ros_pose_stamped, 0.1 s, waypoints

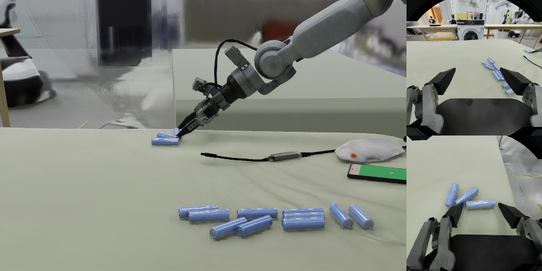R 776 -468 18, 79 5 -62, 7 -100 1, 80. L 415 207 170, 95 -15 -27, -15 -99 2, 98. Camera 627 888 364, 6 -97 -25, -100 -7 0
right_pose: {position: {x: 0.7760, y: -0.4679, z: 0.0175}, orientation: {x: -0.898, y: -0.034, z: -0.438, w: 0.013}}
right_gripper: {position: 0.0798}
left_pose: {position: {x: 0.4147, y: 0.2070, z: 0.1699}, orientation: {x: 0.794, y: -0.052, z: 0.603, w: 0.055}}
left_gripper: {position: 0.0984}

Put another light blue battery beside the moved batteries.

right_pose: {position: {x: 0.7777, y: -0.4685, z: 0.0093}, orientation: {x: -0.898, y: -0.030, z: -0.439, w: 0.013}}
right_gripper: {position: 0.0584}
